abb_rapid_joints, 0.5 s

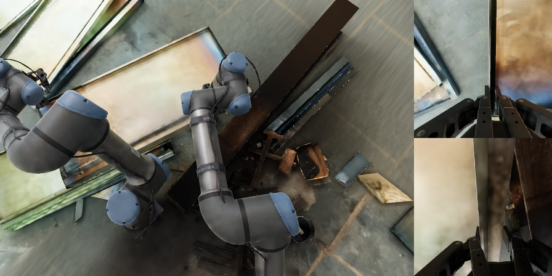R joints -37 -136 -56 -85 109 70, 488 322 318, -33 10 -94, -31 -95 1, 38. L joints 9 -112 -101 -58 88 116, 45 852 272, 4 -2 -100, -31 -95 1, 10. Camera 165 15 1511, 19 18 -97, 70 -72 0
T_ROB_R: MoveAbsJ [-36.6,-135.8,-55.8,-85.4,109.0,69.5], vmax, fine, tool0;
T_ROB_R: g_MoveTo 37.7;
T_ROB_L: MoveAbsJ [9.3,-111.9,-101.5,-57.9,87.9,116.4], vmax, fine, tool0;
T_ROB_L: g_MoveTo 10.3;

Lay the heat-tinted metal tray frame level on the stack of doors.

T_ROB_R: MoveAbsJ [-34.8,-136.3,-56.2,-84.0,109.2,70.2], vmax, fine, tool0;
T_ROB_R: g_MoveTo 0.1;
T_ROB_L: MoveAbsJ [12.0,-113.5,-100.6,-57.4,87.5,118.0], vmax, fine, tool0;
T_ROB_L: g_MoveTo 0.1;
